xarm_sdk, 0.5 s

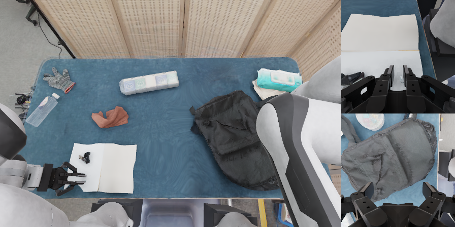R 335 -272 313, 0 -1 -100, -100 1 0, 85. L 152 396 38, 4 -70 -71, -100 -6 0, 17. Camera 157 8 853, 36 4 -93, 7 -100 -1
right.set_servo_cartesian([334.5, -271.8, 313.0, -180.0, -0.5, -90.6])
right.set_gripper_position(849)
left.set_servo_cartesian([151.6, 396.5, 37.6, 179.6, -44.8, -86.5])
left.set_gripper_position(174)

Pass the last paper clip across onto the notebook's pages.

right.set_servo_cartesian([336.7, -270.9, 312.2, -180.1, -0.3, -90.4])
right.set_gripper_position(850)
left.set_servo_cartesian([156.9, 408.4, 53.8, 180.1, -44.8, -86.9])
left.set_gripper_position(237)
